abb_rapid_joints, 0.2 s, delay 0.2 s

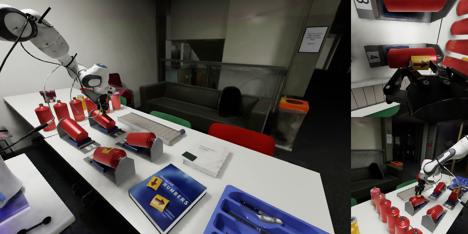R joints 4 22 16 -117 19 142 -1, 560 255 152, -3 31 -95, -9 95 31, 57. Camera 107 -782 570, 72 56 -41, 62 -79 2
MoveAbsJ [4.4,22.3,16.3,-117.3,18.7,142.2,-0.5], vmax, fine, tool0;
g_MoveTo 56.6;

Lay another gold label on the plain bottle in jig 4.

MoveAbsJ [4.4,22.7,16.3,-116.9,18.2,142.3,0.4], vmax, fine, tool0;
g_MoveTo 16.1;
